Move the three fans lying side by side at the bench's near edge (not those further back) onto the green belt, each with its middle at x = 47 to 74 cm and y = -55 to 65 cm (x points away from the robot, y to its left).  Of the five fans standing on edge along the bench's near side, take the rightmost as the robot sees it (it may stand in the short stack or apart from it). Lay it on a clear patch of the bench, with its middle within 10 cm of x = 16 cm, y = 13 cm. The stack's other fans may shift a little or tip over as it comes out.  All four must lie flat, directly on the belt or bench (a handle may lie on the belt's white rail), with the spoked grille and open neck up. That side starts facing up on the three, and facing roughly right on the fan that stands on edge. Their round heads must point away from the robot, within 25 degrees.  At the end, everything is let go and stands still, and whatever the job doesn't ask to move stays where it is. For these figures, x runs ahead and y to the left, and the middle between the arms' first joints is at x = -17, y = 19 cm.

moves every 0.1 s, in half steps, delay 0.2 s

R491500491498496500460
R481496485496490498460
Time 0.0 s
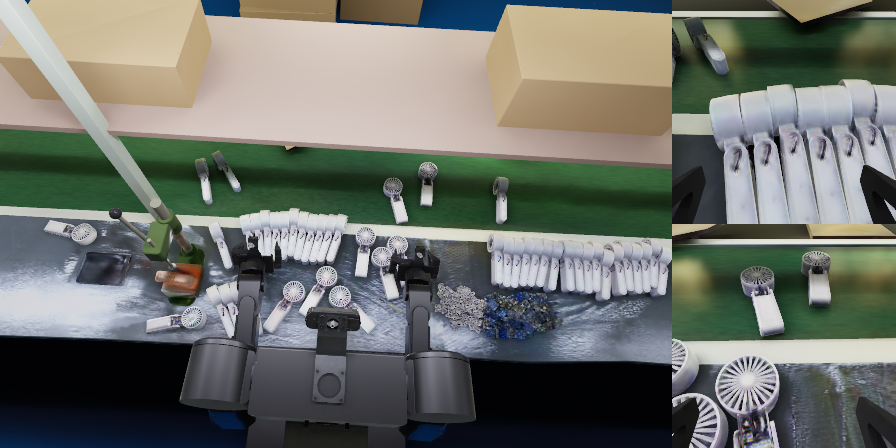C562 R567799382506539592600500494099e570795261 L449799389501539592600501498099e435795270

R464494466494482496474
R453494453492476494494
R449492447490474495500
R451490449490474495500
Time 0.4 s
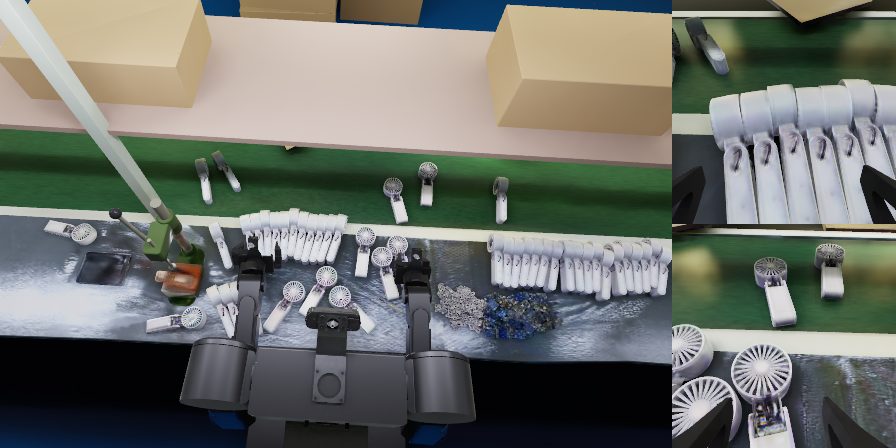C562 R563800378499543590600499501057e571794259 L449799389501539592600501498099e435795270

R449486451492474494500
R449488449492474494500
R447490449492472494500
R449490449492472494500
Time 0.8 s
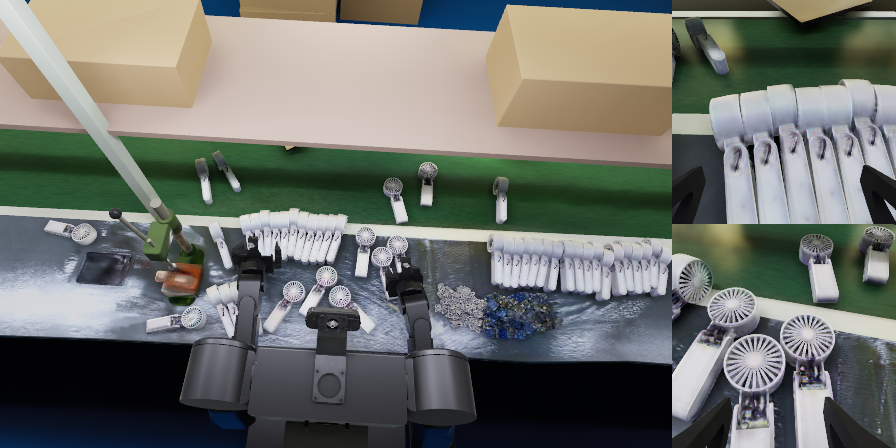C562 R553800369486551585598497518057e576792253 L449799389501539592600501498099e435795270

R451490449490474495500
R449490447490474497500
R447488447492474496500
R451492447492474494500
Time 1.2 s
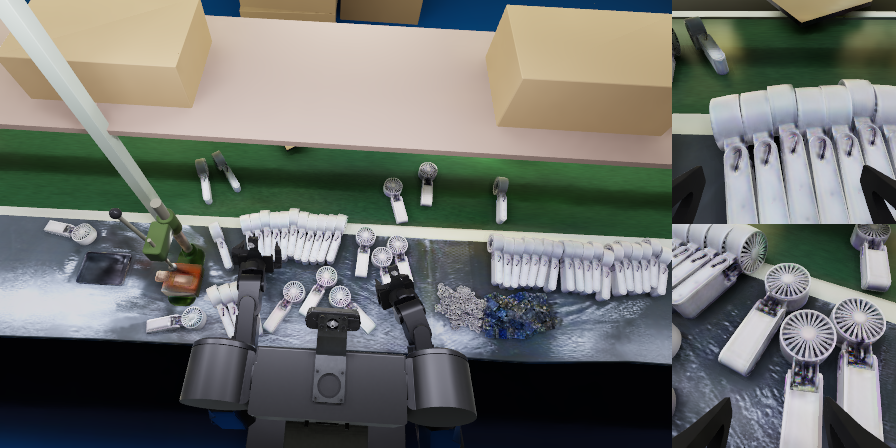C562 R544799359473559576593497536057e580790250 L449799389501539592600501498099e435795270

R449492447492472496500
R449492447490472495500
R451494447490474495500
R447492449492474496500
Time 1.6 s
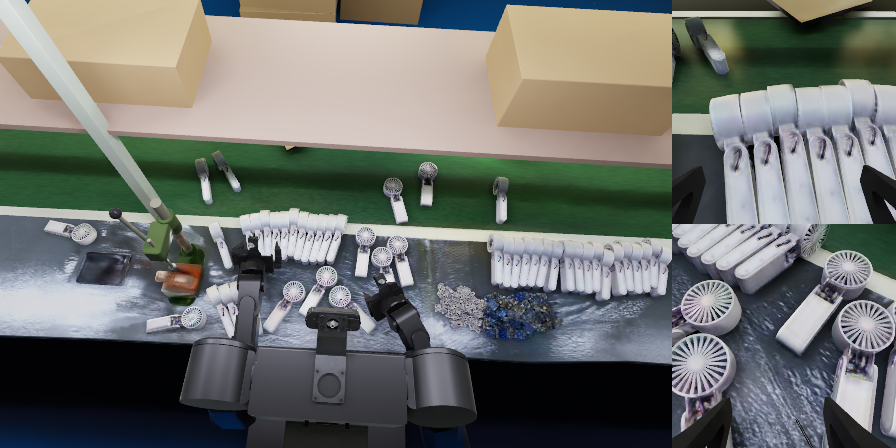C562 R535799350463564567587498550057e583789249 L449799389501539592600501498099e435795270

R468494466494484496500
R474508472494486496500
R476518471492486494500
R474522472490486495500
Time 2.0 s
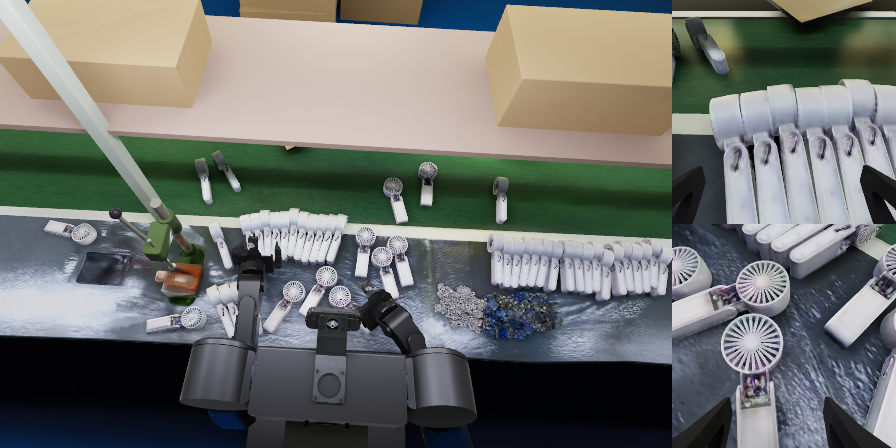C562 R527799342456570556578499562057e584789249 L449799389501539592600501498099e435795270

R485516483494490496500
R493520490494494496500
R500526496494498494500
R500526496494498494500
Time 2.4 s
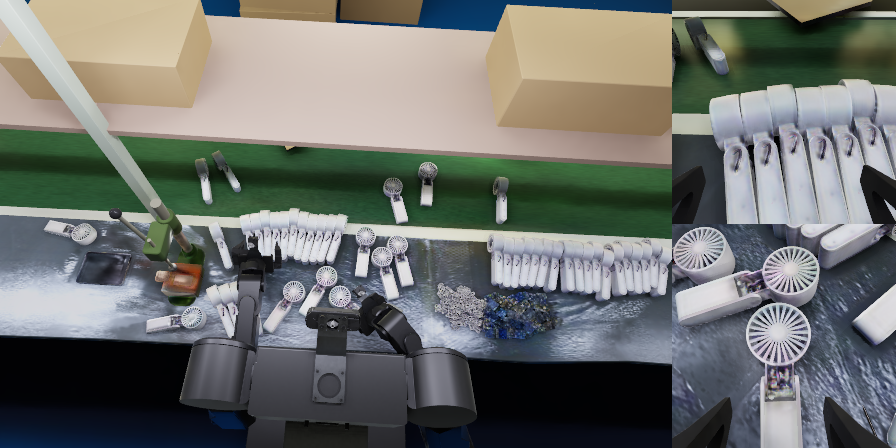C562 R522801338454574550574500568057e584789250 L449799389501539592600501498099e435795270

R500524498496498494500
R498520500498498494500
R498522498496498494500
R496520498496498496500
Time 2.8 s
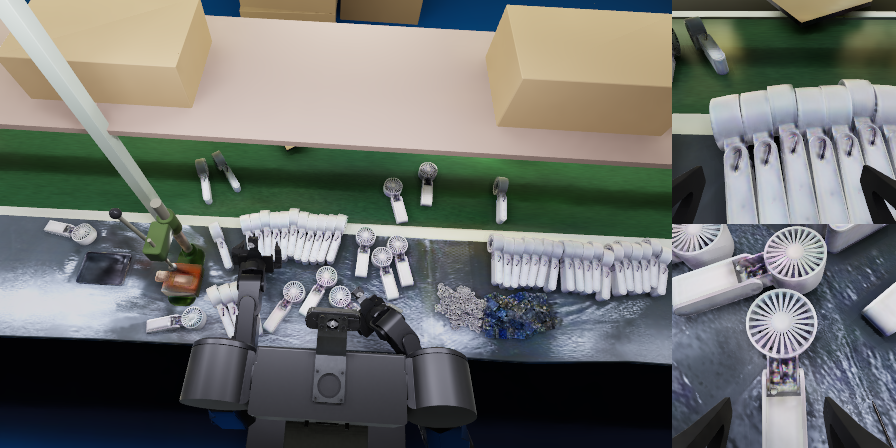C562 R523806337456577546573501568057e584789250 L449799389501539592600501498099e435795270

R496516500
R498510500
R496506500
R496504500
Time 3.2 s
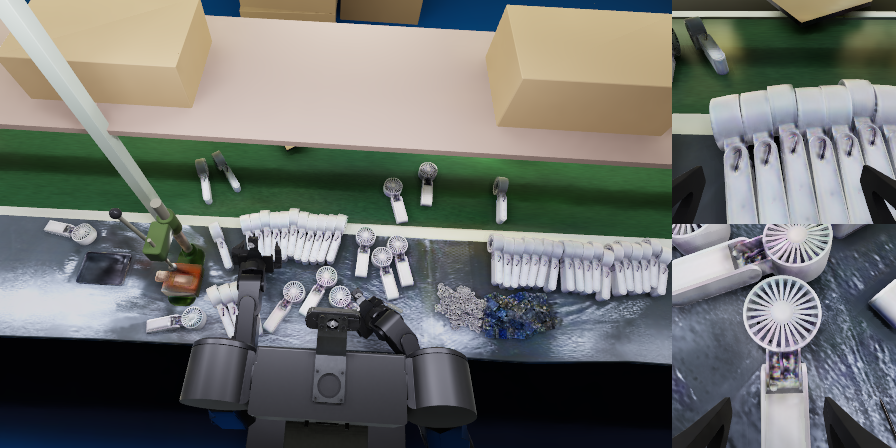C562 R523808336458579544573501568057e584789250 L449799389501539592600501498099e435795270

R496502500
R496502500
R496502500
hold
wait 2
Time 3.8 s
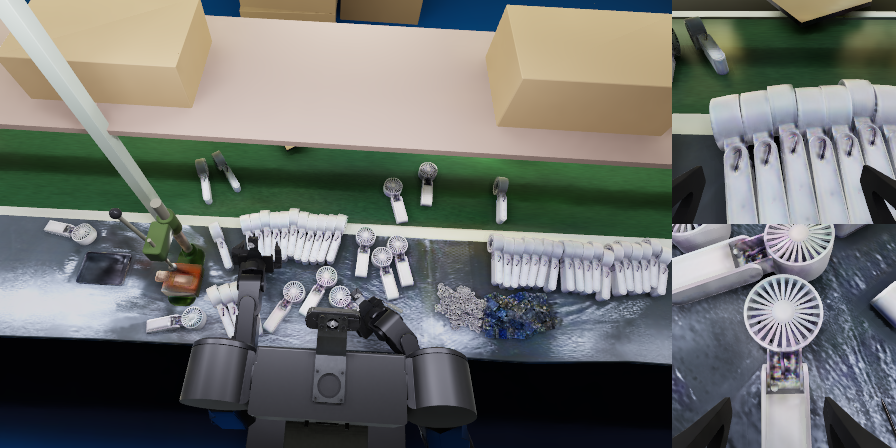C562 R523809336458579544573501568057e584789250 L449799389501539592600501498099e435795270

hold
R502510504
R508520504500498500500
R512532501
R514534501
R516536499
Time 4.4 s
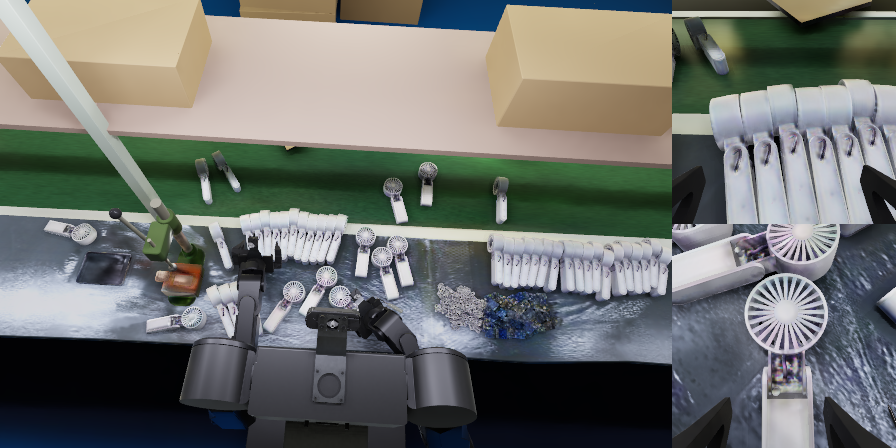C562 R522811337456578544572501569057e584789250 L449799389501539592600501498099e435795270

R516534497
R514530497
R514526495
R512520493
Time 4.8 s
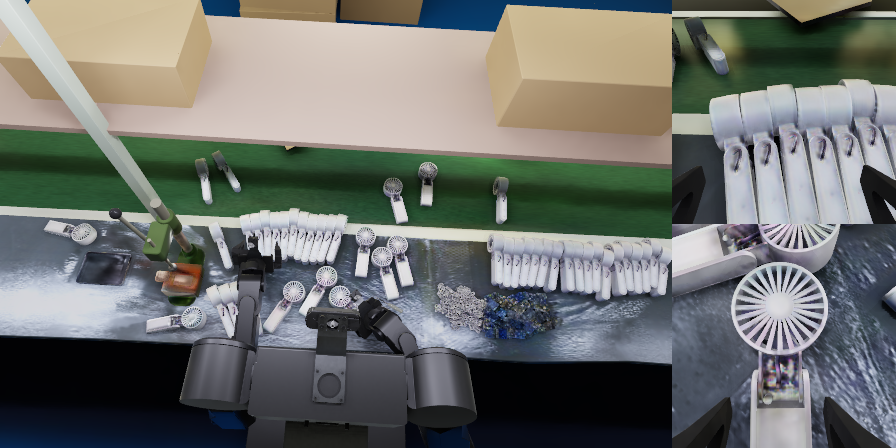C562 R522816338456578545572501569057e584789250 L449799389501539592600501498099e435795270

R512516493
R511512491498498496460
R511510491498498496460
R512508493498498496460
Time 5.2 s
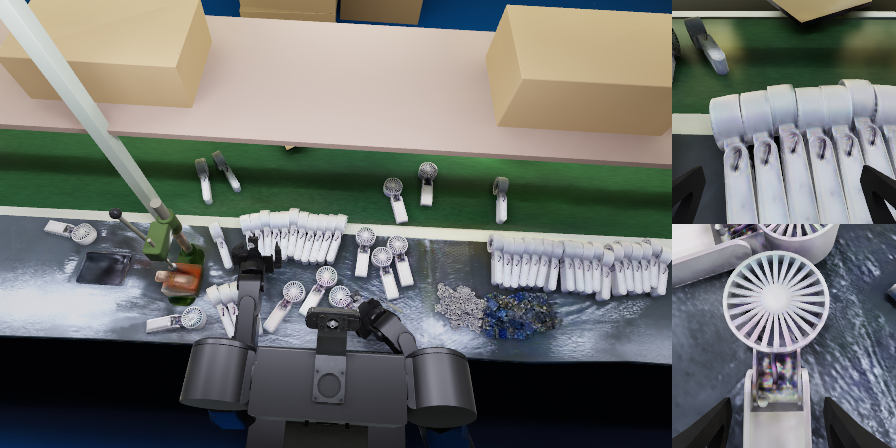C562 R522818338456578545572501569051e584789250 L449799389501539592600501498099e435795270

R512508493498498498464
R512506495500498498464
R512508495498500498464
R508498496
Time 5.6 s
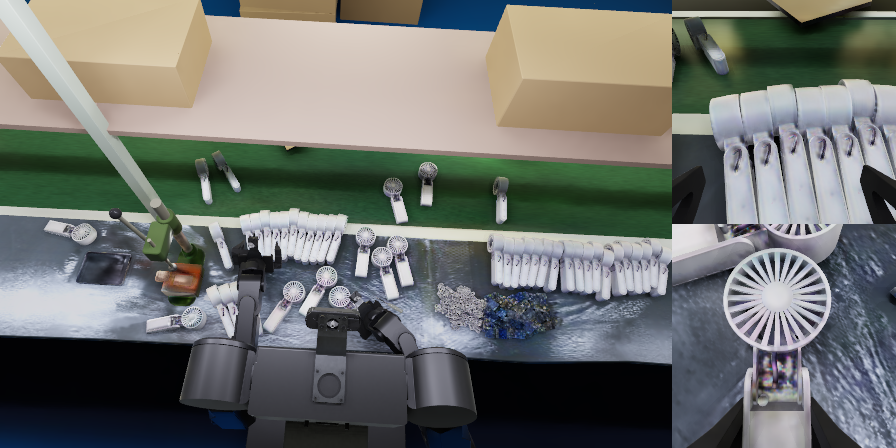C562 R522818338456578545572501570037e584789250 L449799389501539592600501498099e435795270

R506490496
R504474498
R500460500
R498442506
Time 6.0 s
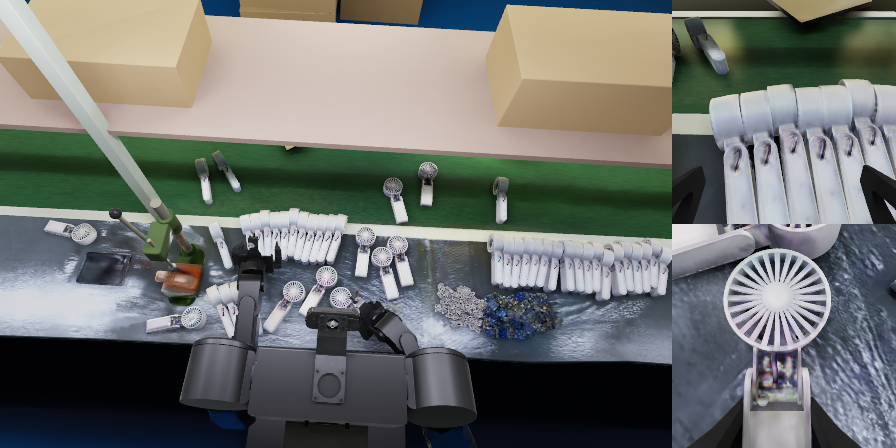C562 R523818337457580542571501570037e585788250 L449799389501539592600501498099e435795270

R495426510508500504490
R495438514510500503490
R491456519512500505490
R493470518510500505490
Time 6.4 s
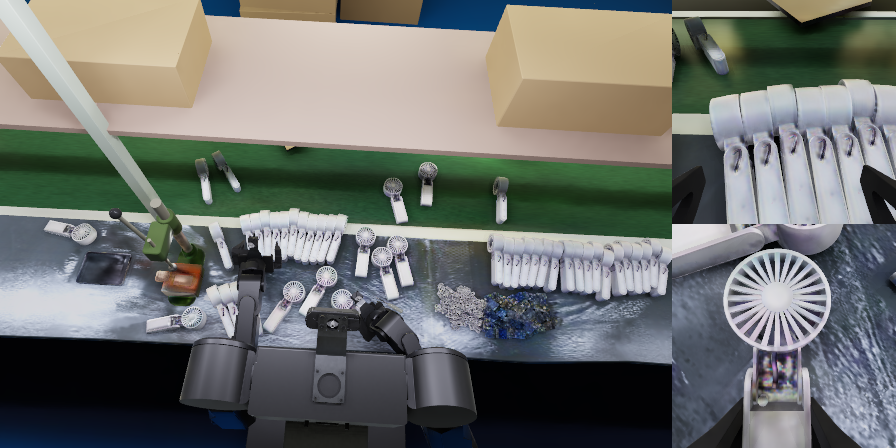C562 R524813334459582539571502570037e586788250 L449799389501539592600501498099e435795270

R495472514508500506490
R495474514508502504490
R495474514508502504490
R495478512508500504490
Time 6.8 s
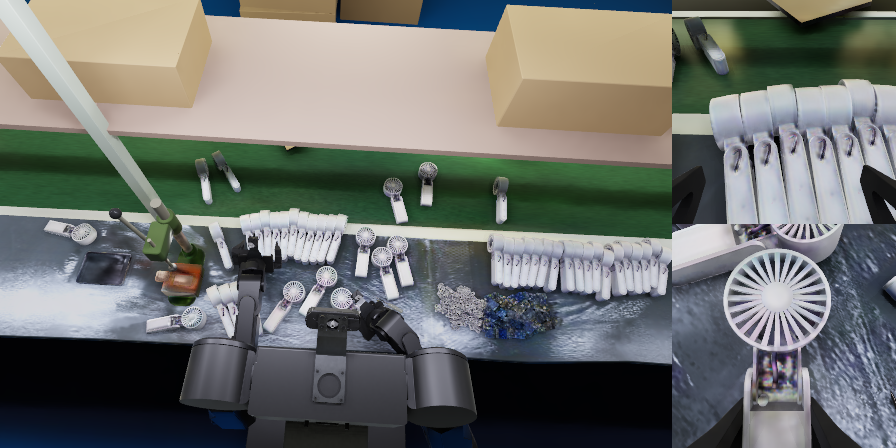C562 R524811335458581540571502570037e586788251 L449799389501539592600501498099e435795270

R497486510
R498494504
hold
hold
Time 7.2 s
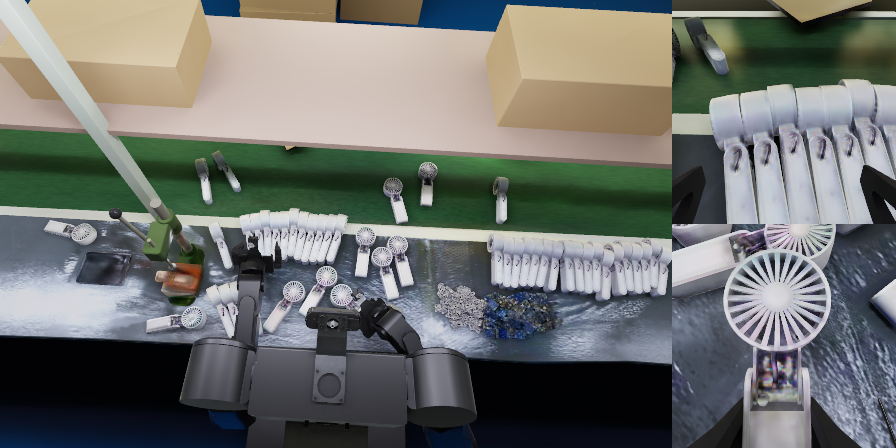C562 R524809336457580543571501570037e586788251 L449799389501539592600501498099e435795270

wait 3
R499488516502500502490
R502478530504500506490
R503464548509500509490
R505464554508502507490
R506470558506504508490
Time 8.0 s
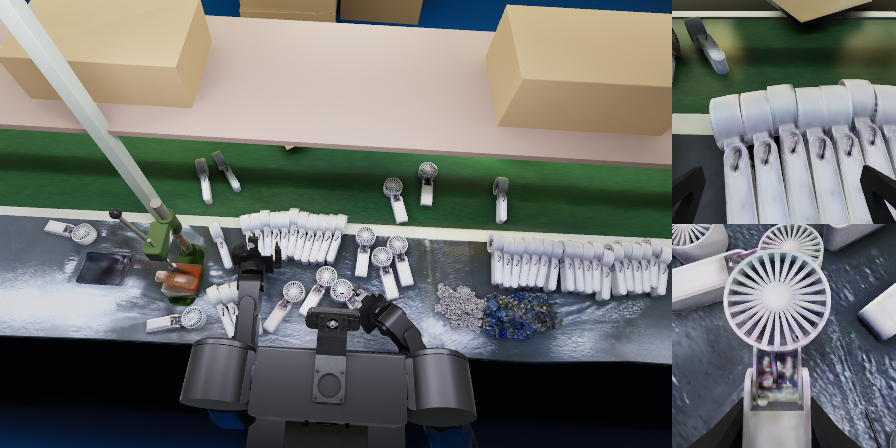C562 R524805340455577545571500570037e586789255 L449799389501539592600501498099e435795270

R506474562504508508490
R506486564502512506490
R506490566500516506490
R508500566498522504490
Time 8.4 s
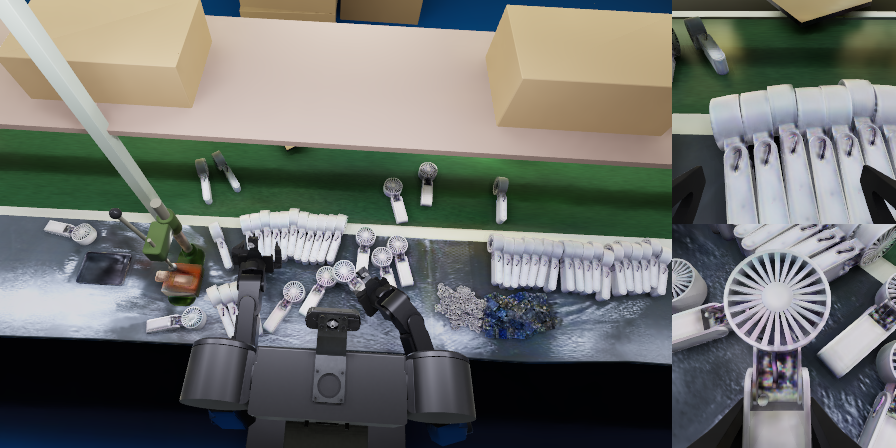C562 R525798351453572552573499568037e585790262 L449799389501539592600501498099e435795270

R508504570498526500490
R504510568496526502490
R504510568496528502490
R506514568496528500490
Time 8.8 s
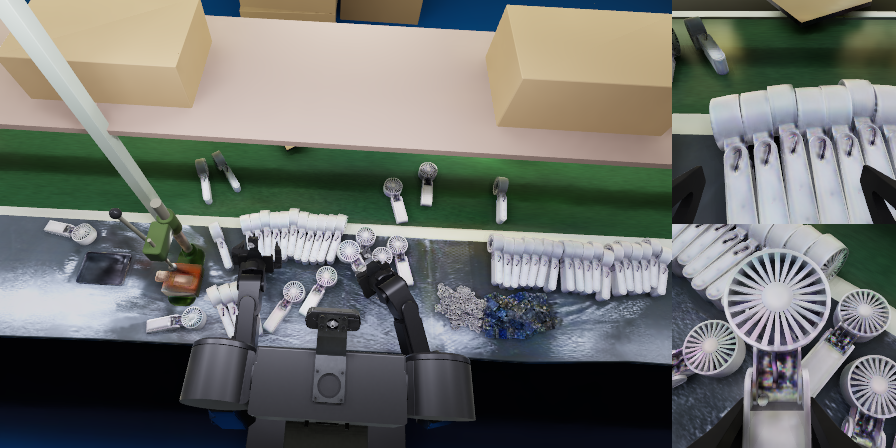C562 R526795366461569561584499554037e577793272 L449799389501539592600501498099e435795270

R504514568496528500490
R504514568496528502490
R502514568496528502490
R504516568494526500490
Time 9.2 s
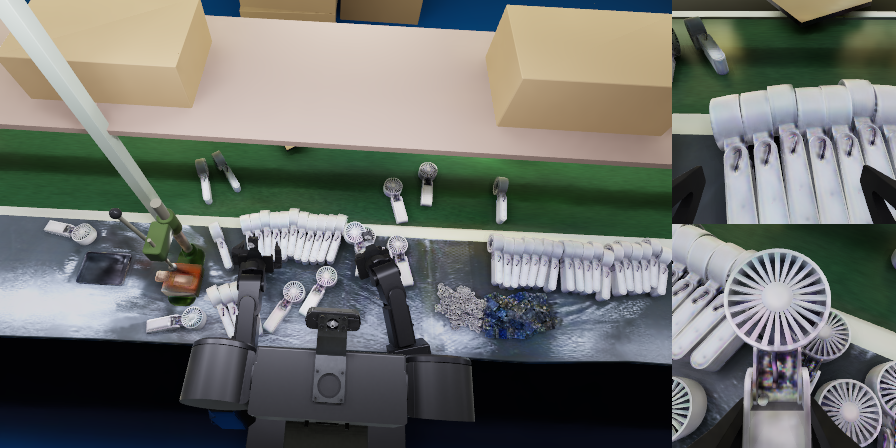C562 R528794380475569568594499535037e567795281 L449799389501539592600501498099e435795270

R500516568494524502490e478488561
R502516568494522500490e492484567
R500520566494514496490
R500522566492510496490
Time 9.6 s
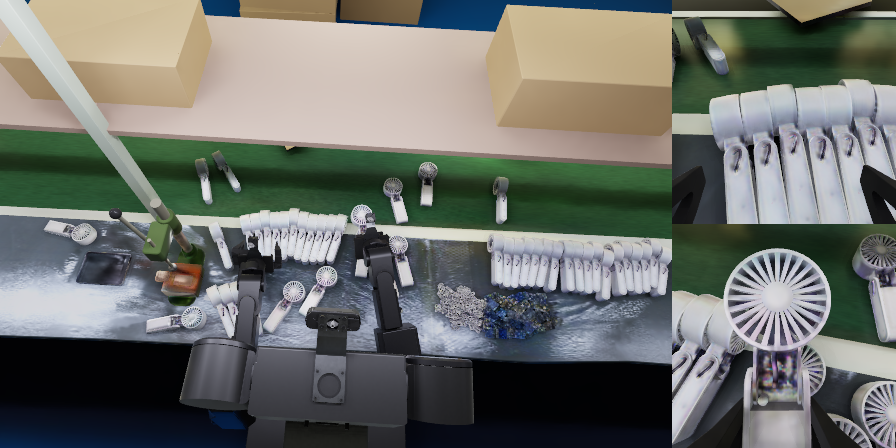C562 R531794392487569572599502516037e560794290 L449799389501539592600501498099e435795270

R498522566492508498490
R502520568492506498490
R508522568490504499490e520466571
R508524568490500499490e526462573
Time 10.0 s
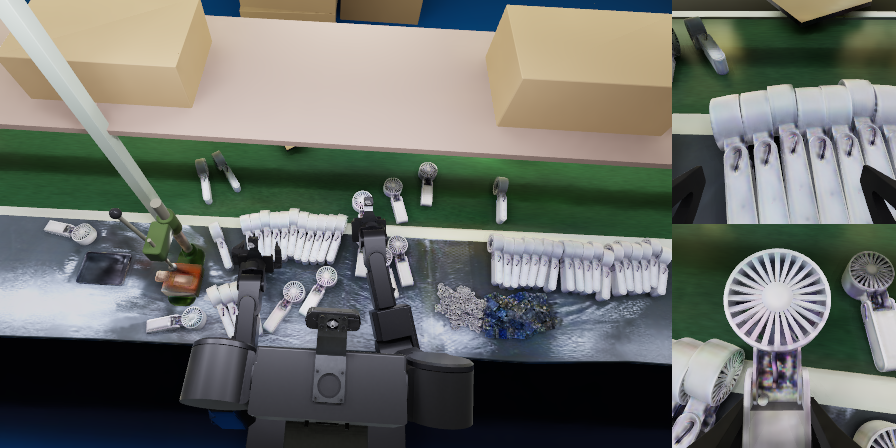C562 R531795407495570571600500507037e558789304 L449799389501539592600501498099e435795270

R512524567490496493490
R522530565488500497490
R522530565488502497490
R522534565488502497490
